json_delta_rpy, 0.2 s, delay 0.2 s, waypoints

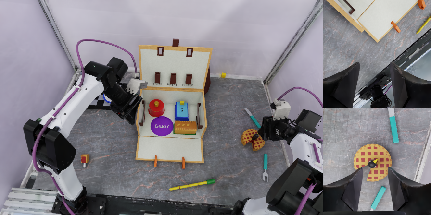R 348 -438 124, 70 18 -69, 26 -96 2, 46. L 302 141 211, 2 -43 -90, -59 -74 34, 53. Camera -83 -12 884, 55 3 -83, 8 -100 2

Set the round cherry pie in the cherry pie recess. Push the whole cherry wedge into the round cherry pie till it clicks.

{"right": {"position": {"x": -5.9, "y": 5.4, "z": -11.1}, "rotation": {"roll": 0.4, "pitch": 1.5, "yaw": 0.5}}, "left": {"position": {"x": -26.3, "y": 68.0, "z": -9.1}, "rotation": {"roll": 11.4, "pitch": 7.6, "yaw": 12.3}, "grip": 0.59}}
